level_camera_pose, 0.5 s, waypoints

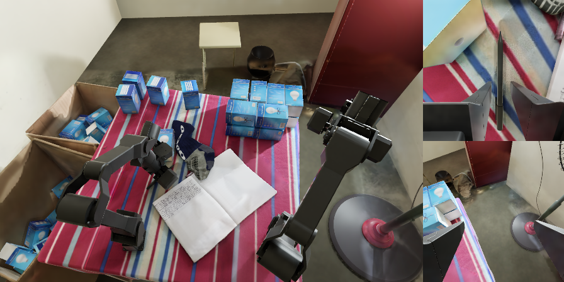R 357 564 415, 46 64 62, 80 1 -60, 86. L -210 831 429, 11 99 13, 74 1 -68, 23. Camera 857, -2 82 57, 100 3 0
R589641354546564562580501440086 L448708357511599513574501432023

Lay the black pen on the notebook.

L447711357511599513574501432024
